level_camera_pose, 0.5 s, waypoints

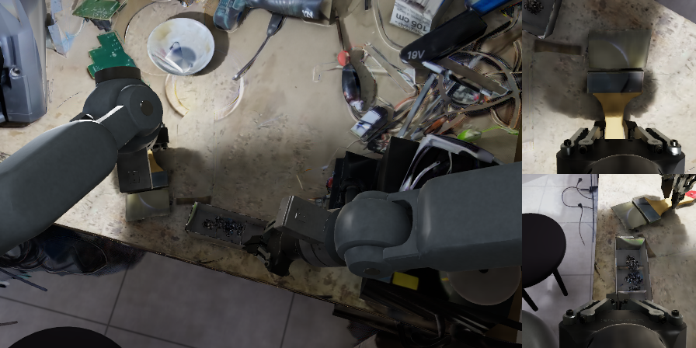R -23 1048 282, -54 83 16, 27 -1 96, 2. L -196 1065 459, -8 96 27, -99 -4 -15, 26. Camera 1082, 0 93 36, 100 0 0
R494762320446583516527499596002 L451766365492596527401496485026

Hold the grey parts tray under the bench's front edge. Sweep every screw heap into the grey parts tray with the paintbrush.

R494762320446583516527499596016 L451767365492596527401496485046
